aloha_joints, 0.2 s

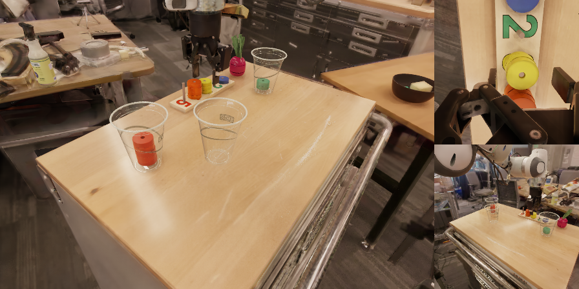R joints -7 63 9 -50 -9 111 -92, 785 -43 50, -1 -1 -100, -100 -5 1, 64. Camera 341 455 348, 49 -62 -62, -77 -64 4
[-0.128, 1.092, 0.150, -0.867, -0.153, 1.933, -1.600, 0.74]

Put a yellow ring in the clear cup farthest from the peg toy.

[-0.132, 1.097, 0.154, -0.859, -0.148, 1.931, -1.605, 0.74]
